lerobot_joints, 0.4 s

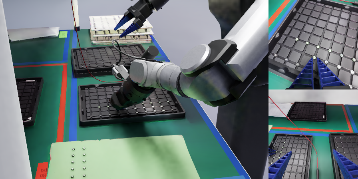R joints 34 -45 -33 -140 -61 50 -89, 328 -386 230, 81 11 -58, 12 -99 -2, 103. L joints -53 25 -73 -86 36 34 73, 358 -132 25, 29 -64 -71, -91 -41 0, 13. Camera 467 914 616, -14 -89 -44, -99 15 0
{"right_j1.pos": 33.9, "right_j2.pos": -45.2, "right_j3.pos": -32.8, "right_j4.pos": -139.8, "right_j5.pos": -61.1, "right_j6.pos": 49.6, "right_j7.pos": -88.5, "right_grip.pos": 100, "left_j1.pos": -52.9, "left_j2.pos": 24.7, "left_j3.pos": -73.5, "left_j4.pos": -85.8, "left_j5.pos": 35.7, "left_j6.pos": 34.2, "left_j7.pos": 72.9, "left_grip.pos": 12}

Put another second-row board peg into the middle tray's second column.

{"right_j1.pos": 33.9, "right_j2.pos": -45.2, "right_j3.pos": -32.8, "right_j4.pos": -139.8, "right_j5.pos": -61.1, "right_j6.pos": 49.6, "right_j7.pos": -88.5, "right_grip.pos": 100, "left_j1.pos": -51.7, "left_j2.pos": 30.2, "left_j3.pos": -71.5, "left_j4.pos": -92.2, "left_j5.pos": 34.7, "left_j6.pos": 36.4, "left_j7.pos": 70.4, "left_grip.pos": 20}
